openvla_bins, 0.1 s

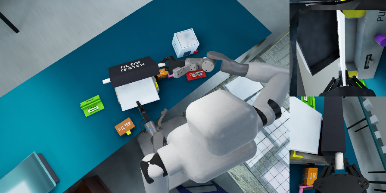R 96 -178 1087, -88 -6 48, -21 -84 -50, 23. L -42 35 1173, -46 -85 26, 0 30 95, 5. Camera 1263, 1 -27 -96

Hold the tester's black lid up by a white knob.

128 128 128 128 128 128 80 127 124 130 128 128 128 0
